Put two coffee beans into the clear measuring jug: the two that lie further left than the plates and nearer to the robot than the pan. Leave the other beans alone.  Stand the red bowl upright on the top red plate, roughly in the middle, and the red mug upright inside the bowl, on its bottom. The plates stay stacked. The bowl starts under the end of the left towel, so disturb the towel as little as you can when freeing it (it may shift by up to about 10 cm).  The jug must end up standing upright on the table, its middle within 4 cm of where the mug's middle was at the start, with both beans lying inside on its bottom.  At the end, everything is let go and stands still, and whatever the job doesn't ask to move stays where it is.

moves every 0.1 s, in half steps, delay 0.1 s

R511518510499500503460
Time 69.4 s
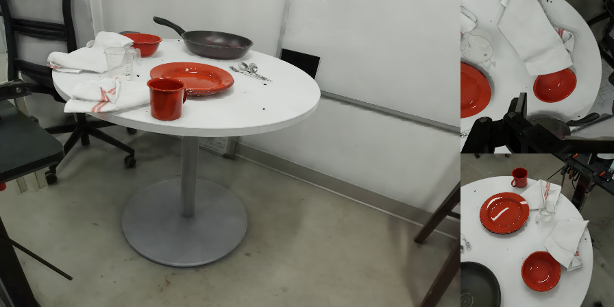C532 R389496497507595530439480577087e347399371

R525536520500498504460
R547572539501496509460
R568598558502496511460
R583620573503494515465
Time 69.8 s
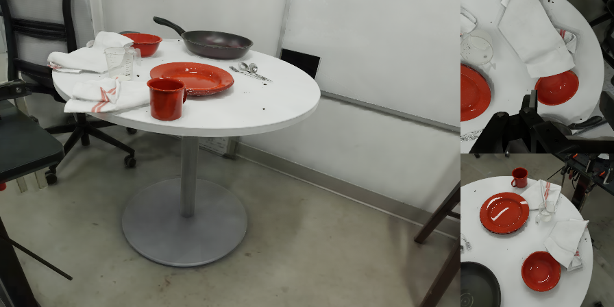C532 R392501498505595529440480577062e350399375

R590632585502494518474
R592636591502492518483
R591634594504492517492
R591632594504494517500
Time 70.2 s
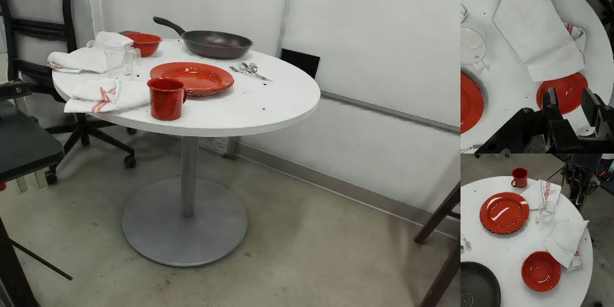C532 R404520507498596528440476576031e364404392

R590630595504494517500
R591630594505494516500
R592630595506494517500
R592630595506494517500
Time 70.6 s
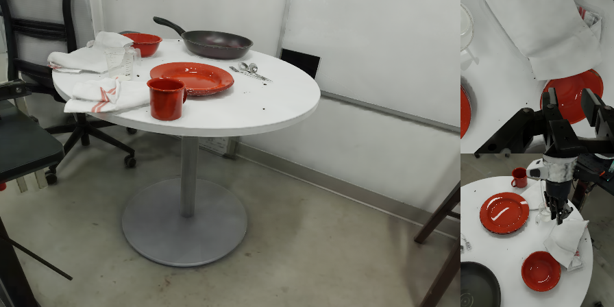C532 R416539517490596528440472575031e379416409

R590630595505492518500
R583626592505492518500
R579620589505492518500
R563594576504494517500
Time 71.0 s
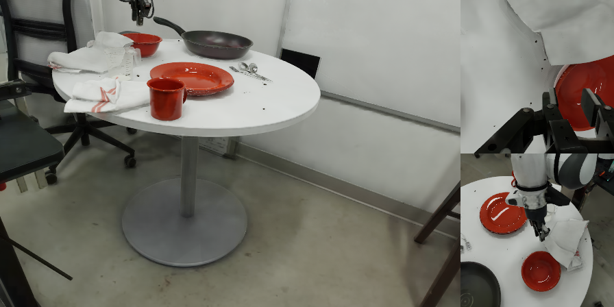C532 R429559527483594528440467573031e393434421

R550570563504494514500
R529536545504496509500
R515512531504496507500
R505496518503496505500
